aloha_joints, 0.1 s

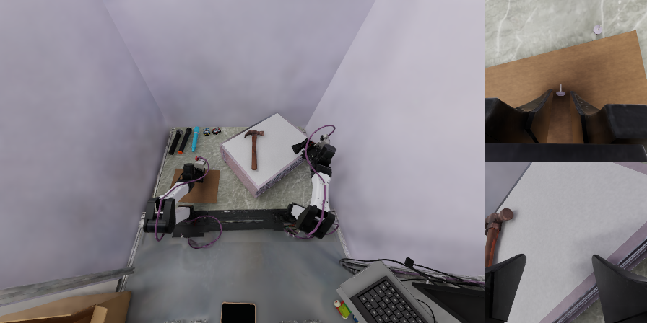R joints -24 62 51 -12 -31 21, 341 -351 252, 93 15 -33, -4 -85 -52, 87. L joints -3 68 21 2 10 11, 276 263 25, 68 -23 -69, -32 -95 0, 23. Camera -170 18 977, 51 -3 -86, -2 -100 3
[-0.059, 1.185, 0.359, 0.034, 0.179, 0.191, 0.26, -0.425, 1.085, 0.895, -0.214, -0.545, 0.365, 1.00]

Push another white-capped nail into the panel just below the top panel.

[-0.055, 1.202, 0.359, 0.037, 0.180, 0.195, 0.25, -0.425, 1.085, 0.895, -0.214, -0.545, 0.365, 1.00]
